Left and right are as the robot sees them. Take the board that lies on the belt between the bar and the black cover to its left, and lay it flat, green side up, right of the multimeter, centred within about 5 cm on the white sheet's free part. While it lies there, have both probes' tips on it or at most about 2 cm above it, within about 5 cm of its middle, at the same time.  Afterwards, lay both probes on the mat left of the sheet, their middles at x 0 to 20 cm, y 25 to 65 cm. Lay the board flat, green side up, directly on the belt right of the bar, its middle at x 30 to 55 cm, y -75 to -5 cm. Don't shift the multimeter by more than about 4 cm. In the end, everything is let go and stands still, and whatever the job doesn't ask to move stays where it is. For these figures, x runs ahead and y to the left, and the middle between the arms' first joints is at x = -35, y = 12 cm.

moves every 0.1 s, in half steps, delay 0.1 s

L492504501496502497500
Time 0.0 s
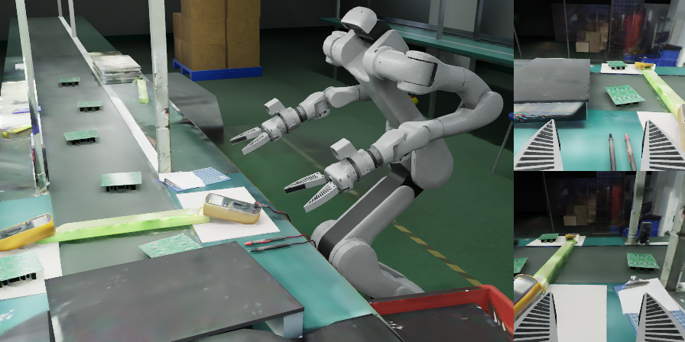C520 R481658763414538467465501594119e638606802 L526658642413537469465497594119e678605697

L486508502490504496500
L469512503481510493490
L455520502473514489490
L447522503469516489487
L445522503468518488492
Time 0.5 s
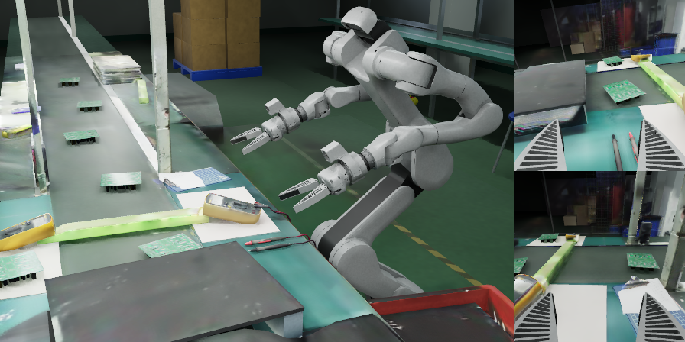C520 R481658763414538467465501594119e638606802 L518662643413538469474516595104e674614689

L443522502466518488488
L443522502466518488492
L443522502468516488488
L443522500468516488492
L443522498466518488488
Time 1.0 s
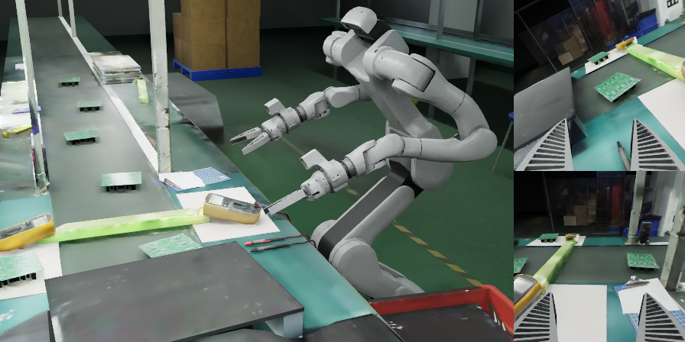C520 R481658763414538467465501594119e638606802 L505668644413539471491546588083e663627670

L443522500466518488492
L443522500466518488488
L444520496466518488492
L444520496465516490488
L444520496465516490492
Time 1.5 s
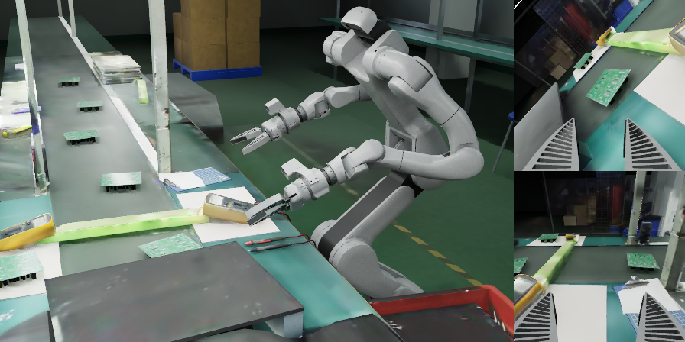C520 R481658763414538467465501594119e638606802 L491675645413540473510570571062e647634653

L444520494465518490488
L443518492465518490492
L443520492465516490488
L443516490463516490492
L445514490465516490488
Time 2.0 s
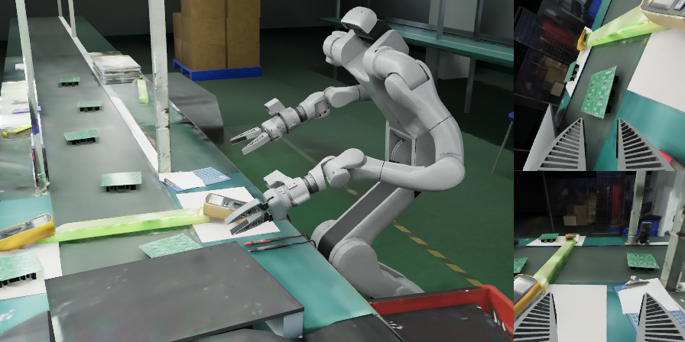C520 R481658763414538467465501594119e638606802 L477682646413542475528585544041e630637641

L449510489471514493492
L463506490479508494500
L470506495483508495493
L472506495484508497493
L476506498486506498500
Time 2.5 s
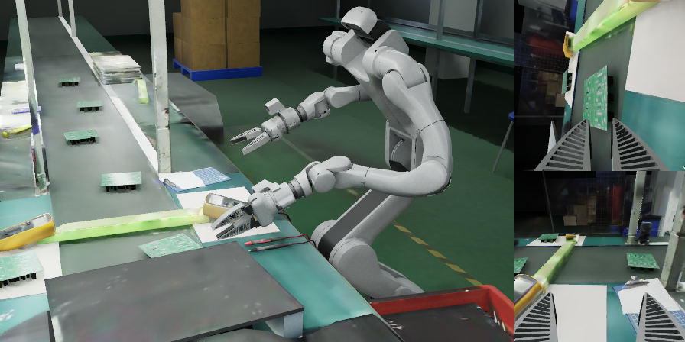C520 R481658763414538467465501594119e638606802 L468685645413542475536590524025e618636635

L482506501489506496500
L484502499490504498500
L488502500492504499500
L489504502494504499500
L487502502494504499500
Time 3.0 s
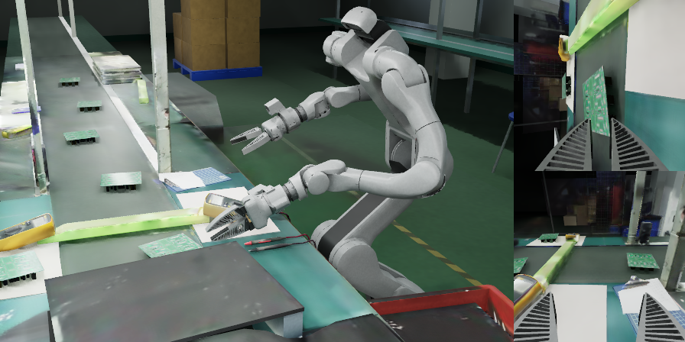C520 R481658763414538467465501594119e638606802 L465686645413542475539591516025e613636634

L488504500492504497500
L490502500492504497500
L494500501
hold
hold
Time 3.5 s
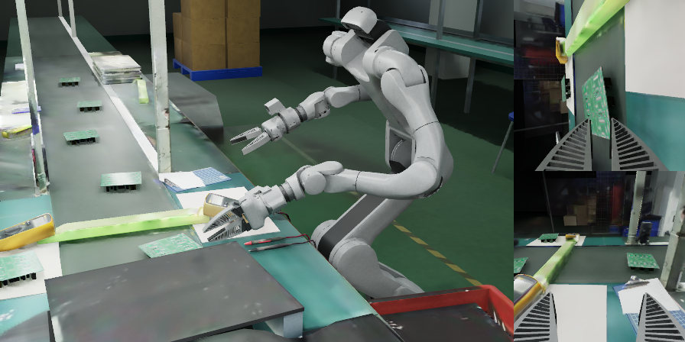C520 R481658763414538467465501594119e638606802 L463687645413542475540591512025e611636634

hold
L494508501
L488514498
L480518497
L474524498
L470520497
